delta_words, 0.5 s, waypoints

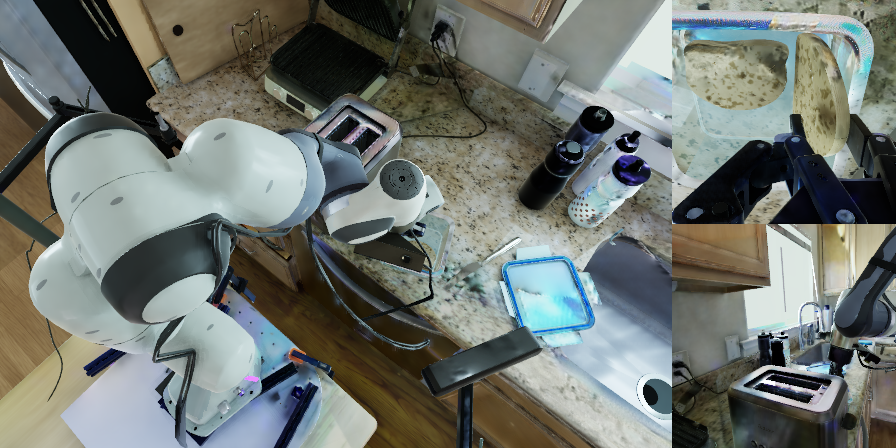R 124 897 427, 8 98 20, -94 1 33, 34. Camera 984, -1 90 45, 100 1 0

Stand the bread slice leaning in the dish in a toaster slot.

R right 11 up 1 near 5 tipleft 1 open 1
